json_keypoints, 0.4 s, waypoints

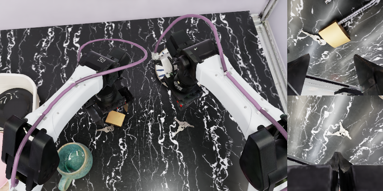R 342 -161 124, 6 16 -99, 48 -87 -11, 0. L 354 49 66, 1 8 -100, 49 -87 -6, 87. Camera 55 -33 847, 41 -2 -91, -9 -100 -1
{"right": {"points": [334.7, -180.4, 241.8, 337.5, -152.7, 124.6, 347.1, -170.1, 122.4]}, "left": {"points": [352.0, 39.8, 185.7, 379.7, 2.8, 62.8, 327.3, 95.3, 69.3]}}

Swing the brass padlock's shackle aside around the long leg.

{"right": {"points": [334.7, -180.5, 241.7, 337.6, -152.9, 124.5, 347.2, -170.3, 122.4]}, "left": {"points": [370.9, 43.1, 179.1, 401.3, 26.4, 52.4, 307.2, 75.0, 68.7]}}
